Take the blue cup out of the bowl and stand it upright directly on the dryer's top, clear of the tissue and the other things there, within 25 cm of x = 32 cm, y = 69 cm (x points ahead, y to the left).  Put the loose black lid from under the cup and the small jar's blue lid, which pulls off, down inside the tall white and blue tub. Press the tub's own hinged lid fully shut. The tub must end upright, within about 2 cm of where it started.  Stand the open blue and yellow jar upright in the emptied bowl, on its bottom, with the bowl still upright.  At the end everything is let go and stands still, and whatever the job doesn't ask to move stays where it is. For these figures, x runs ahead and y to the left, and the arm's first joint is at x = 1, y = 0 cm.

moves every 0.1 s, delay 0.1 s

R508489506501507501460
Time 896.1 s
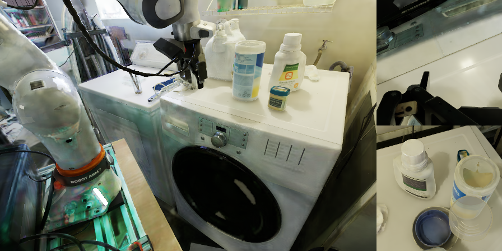C534 R499570417507599514451491587088e407458342

R517478512501515503460
R526466519502522504460
R532459522502525506460
R535458524501527507460
R536459526501528508466
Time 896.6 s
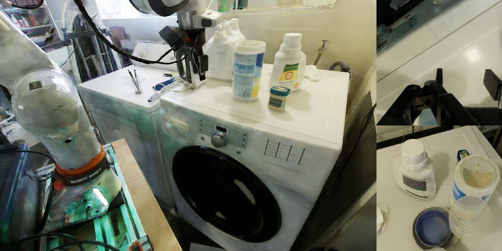C534 R506561421509598516470487595053e409458344

R536461527501528509475
R537462527501528509484
R538464527501528509493
R539465527501529509500
R540467528501529509500
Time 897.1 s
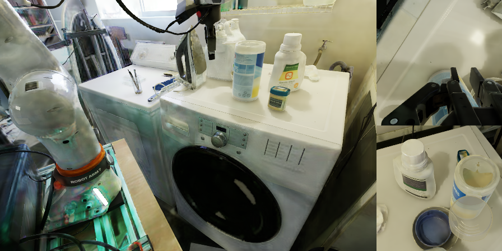C534 R518546430507598517506482598023e417457350

R541468528500529509500
R542472528500528509500
R544474527500527508500
R535482519499520507500
R536485519499520507500
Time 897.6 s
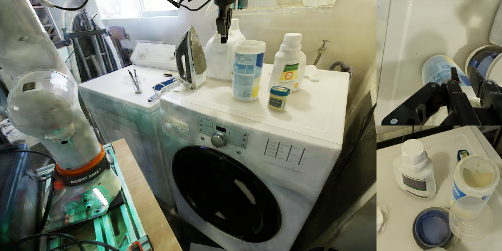C534 R531535440505598519540481589023e430459357

R537485519499522507500
R530487515498518505500
R534489518499519506500
R538491520499522506500
R531493516499517505500
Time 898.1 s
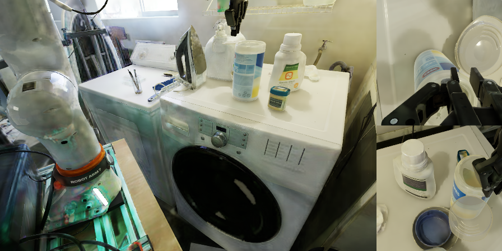C534 R542531446504598519562482577023e441463363

R535496518499519506500
R537499520499522506500
R542502523499525507500
R544507524500527507500
R544515524499528507500
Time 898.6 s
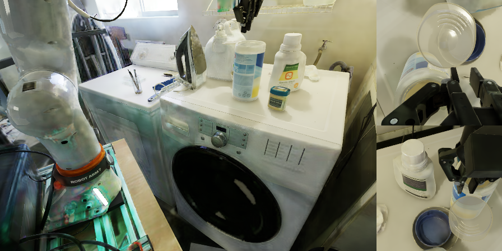C534 R554531453504598520581485557023e453470369

R542521522499528507500
R538527520498528507500
R534531518498528508500
R529536514497528508500
R526539512497527508500
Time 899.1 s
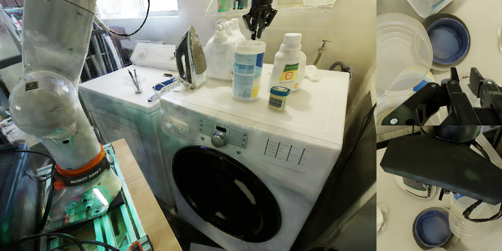C534 R567541460502598520596493525023e466482378

R518528508498520506500
R515529507498519506500
R512530506498519506500
R509529506498518506500
R506530506498514506500
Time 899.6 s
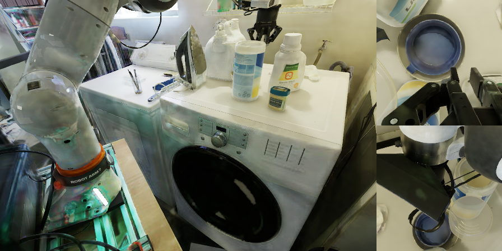C534 R573555462500599516600500499023e473492383

R504527506499511505500
R503522506500508504500
R502517506500507503500
R503512506501506502500
R503509506501505501500
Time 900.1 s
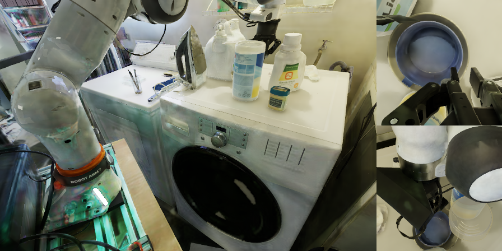C534 R574566463497599514599504488023e476498385

R504508506501504501500
R504507506501504501500
R505508507502504501500
R505508507502504500500
R505506507502503500500
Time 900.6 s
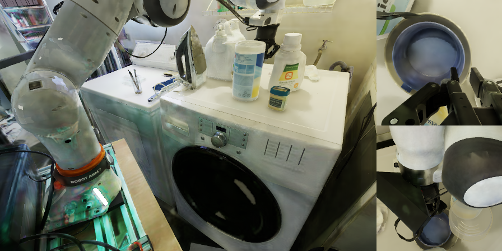C534 R574570463496599513599506485023e477500386

R504503506502503500500
R503500505
R504498505
R503498505
R503498505
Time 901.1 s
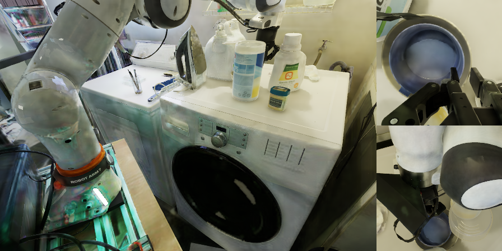C534 R574571463496599513598506483023e477501386

R503498504
R503499503
R502500502
R501501501
hold
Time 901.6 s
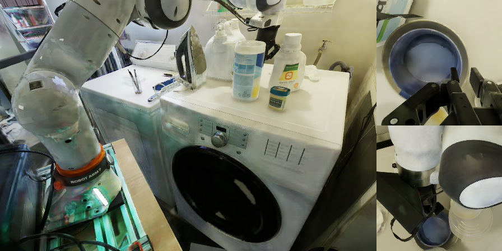C534 R575571464497599515598506482023e477501387

hold
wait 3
R499504502
R498508504
R498510505
R499512505
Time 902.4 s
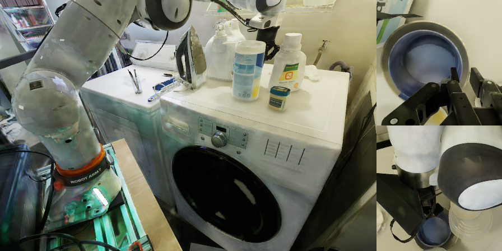C534 R575572465497599515598506482023e478502387

R500512504
R500511503
R500510502
R500508501
R499505500
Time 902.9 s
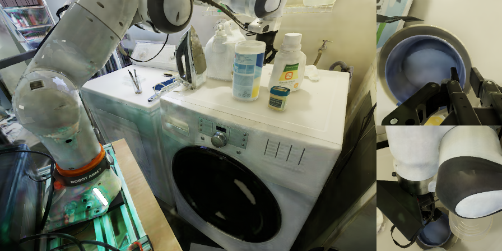C534 R574576466496599515598506482023e478504388

R499503500
R499502499
hold
R499501499
R498502499
R498502499
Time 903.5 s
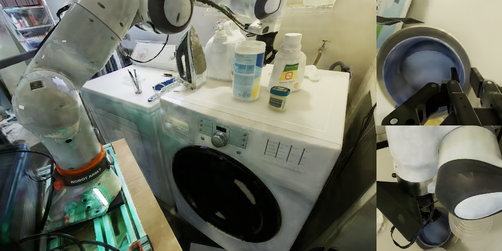C534 R575577467497599515598506482023e478504388

R498501499
R498500499
R498498499
R498498499
R498498499
R498498499
R498498499499500500477
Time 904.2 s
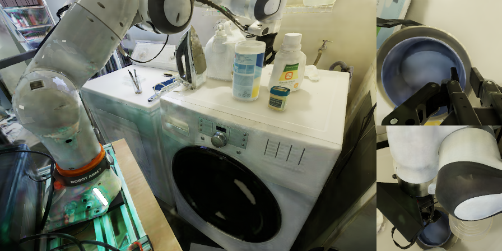C534 R575578467497599515598506482023e478504388

R499498499499500500477
R499498499499500500481
R499499498499500500490
R500500498
hold
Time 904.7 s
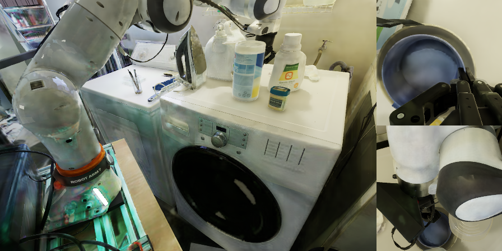C534 R574577467497599515598506482004e478503388

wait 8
R500499499
R500492500
R500484500
R501470501
R502458501
R502465501
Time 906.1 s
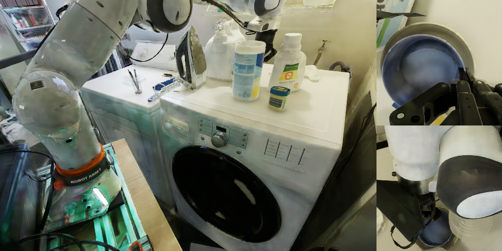C534 R574573466496599514598506482004e478503388

R503478502
R503491502
R503500502
R503502502
R504502502
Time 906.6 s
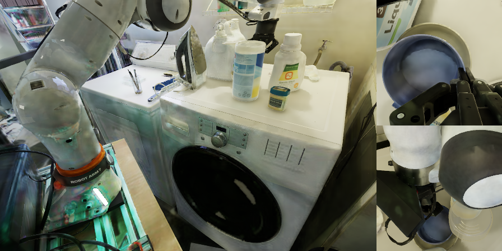C534 R573565466496599514598506482004e477503388

R504502503
R504502503
R503502503
R502501502
R502501501
R501500501
hold
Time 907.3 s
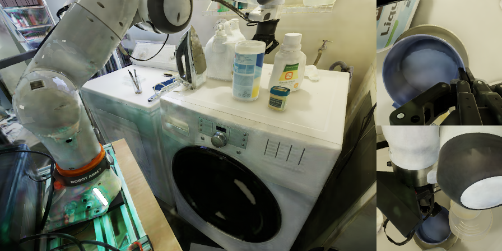C534 R574566466497599514598506482004e478504388

hold
hold
hold
R501479501501496497497
R504459502502492493497
R506449504503486488497
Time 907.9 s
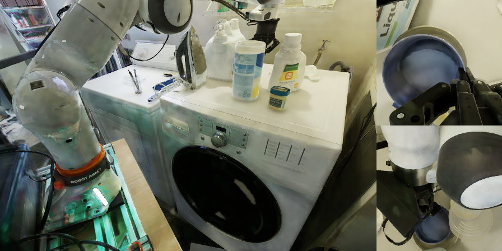C534 R575564467498599515598504483004e478504388

R506446504503481485497
R505452504503478483497
R504461504502477482497
R502469502500477481497
R499474501499476481497
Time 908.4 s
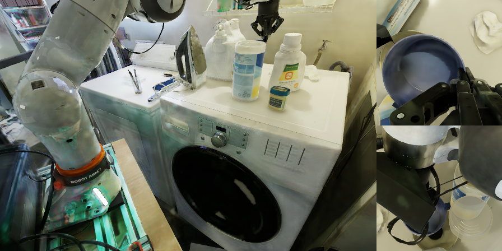C534 R580546470514597519599485504004e474497387

R495476501498476481497
R492477500497476482497
R489477500496476482497
R487476499495476482497
R484476499494476482497
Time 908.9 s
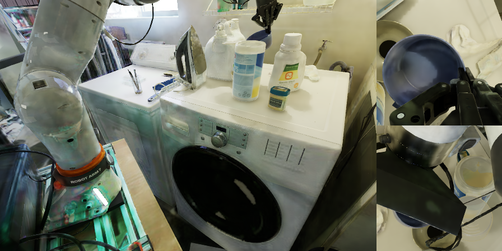C534 R583536473532592523588462530004e467487385

R481476499493476482497
R477477500492476482497
R474477500491476483497
R469477500490476484497
R466477499489476484497
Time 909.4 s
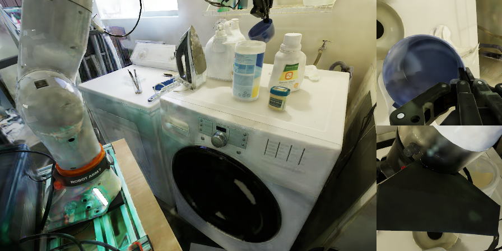C534 R580526477545586525566449555004e460479382

R462477500487476485497
R459477500486476485497
R455478501485476486497
R453479502484476487497
R451481502483476488497
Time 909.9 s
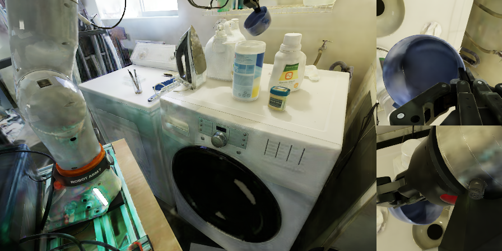C534 R570516480554581525539450578004e452472378

R449483503483475489497
R447485503482476490497
R445487503480476491497
R457493498485483494497
R456495498484483495497
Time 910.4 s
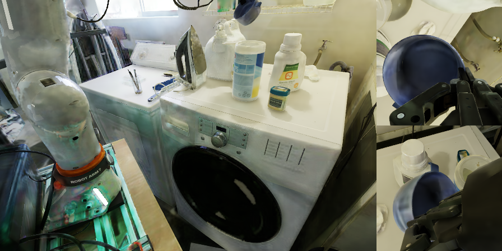C534 R555508486558578524510464593004e444468376

R455496499483482495497
R463499497485485496497
R458499501484484496497
R455499502482482496497
R461500500485484497497
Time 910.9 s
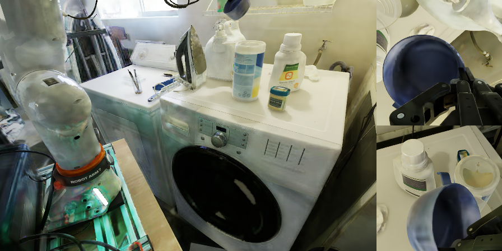C534 R543505489559578521492479597004e440466375

R458499503484483497497
R456499504482482497497
R463500502485484497497
R459501506484483498497
R458501508483481498497
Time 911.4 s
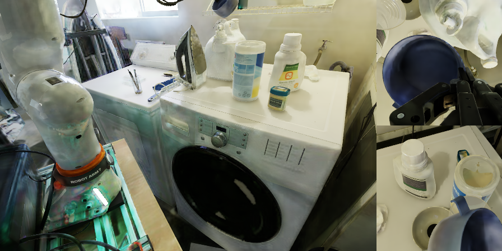C534 R530505493557580518475496597004e436465375

R465501506485484498497
R462503509484483498497
R460505512483481498497
R466506511485483499497
R464508514485482499497
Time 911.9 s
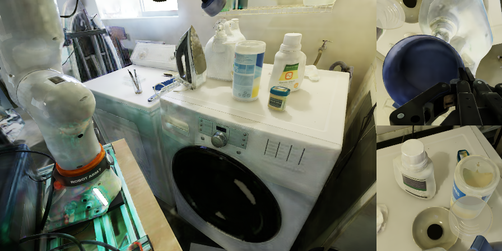C534 R516505497556582515458513590004e434465377

R463511516484481500497
R469511514486483500497
R467513517485482500497
R465515519484480500497
R469514516486482500497
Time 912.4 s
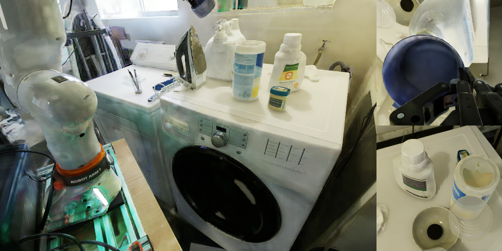C534 R504508502553584511443526578004e433466380

R466516518486481501497
R465518518485480501497
R470516516487482501497
R467519517487481502497
R465522518486479502497
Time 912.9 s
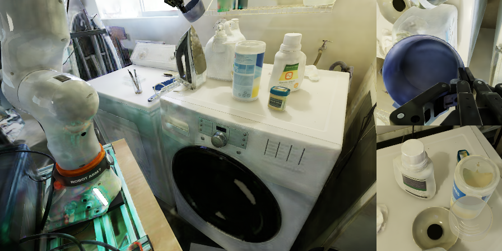C534 R492514508550586508429535561004e433469385

R469519516487481502497
R467522517487480503497
R466524518487479503497
R470522516488480503497
R468526516488480503497
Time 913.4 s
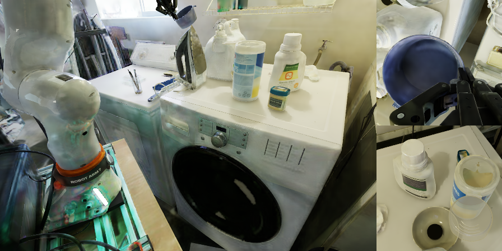C534 R481521513545589506417540540004e433473391

R466528516488479504497
R469526514489480504497
R467528515489479504497
R466530515489478505497
R468528514490480505497
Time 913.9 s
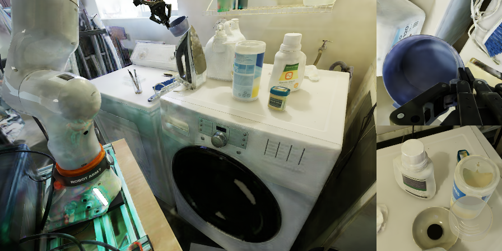C534 R471531518541591503410540517004e433477396

R467531514490479505497
R466533514490478506497
R467531513491479506497
R466532513491479506497
R464534514491478507497
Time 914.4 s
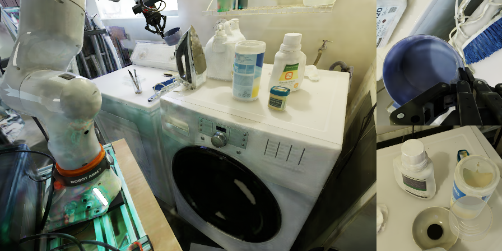C534 R461543523536593501407536493004e433482402

R466532513492479507497
R465534514492479507497
R464536514492478508497
R465534514493479508497
R464536515493478508497
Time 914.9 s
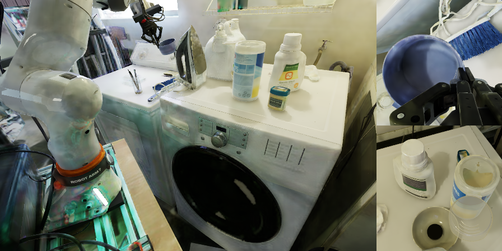C534 R452556526531595498409529470004e432487407

R464537516494478509497
R464536516495478509497
R464538516495478509497
R464539517496478509497
R463540519496478509497
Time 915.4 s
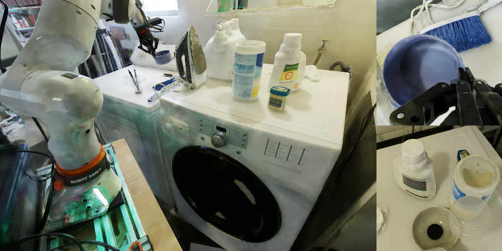C534 R443570529525597495416519449004e432495413

R464542519497479509497
R465543519498479509497
R467542518499481509497
R472534516499483508497
R477529514500487507497
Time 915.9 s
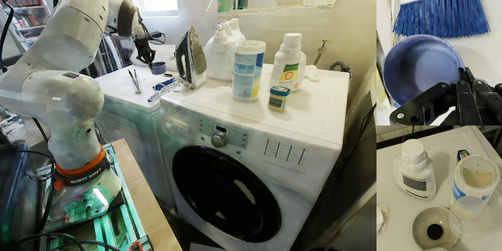C534 R434586532520598493427510432004e431504418

R481523512501490505497
R483520511502492505497
R484517510502493504497
R485514509503493504497
R486511509503493503497
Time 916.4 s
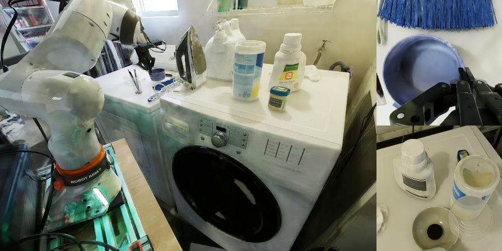C534 R432595534517598492431506428004e431509421

R487510508503494503497
R487509507502494502497
R488510507502494502497
R488509507502494502497
R488507507502494502497
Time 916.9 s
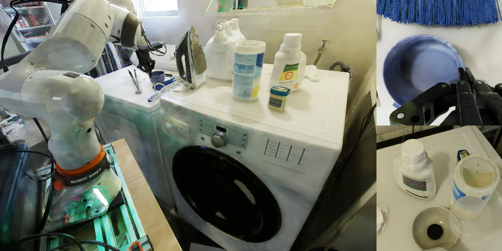C534 R431599534516598492431505427004e431511421

R489504508503494502497
R489501508503494502497
R490501507503494502497
R490501507502494501497
R490501506502494501497
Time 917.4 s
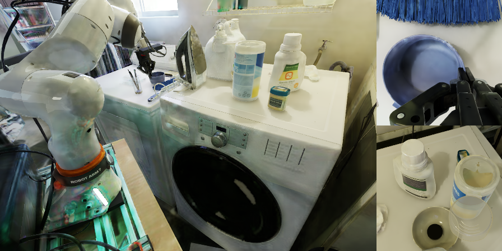C534 R431600534515599493432505427004e431512421

R491501505502496501497
R493500503501497501497
R497500500
hold
hold
